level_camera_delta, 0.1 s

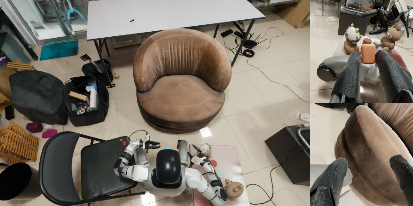R 250 1125 368, -54 26 80, 54 -62 57, 51. L 17 1100 394, 100 8 -4, -2 -25 -97, 15. Camera 1637, -1 82 57, 100 1 0

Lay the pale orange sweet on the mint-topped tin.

R467484504515482496499 L518487507497498487485
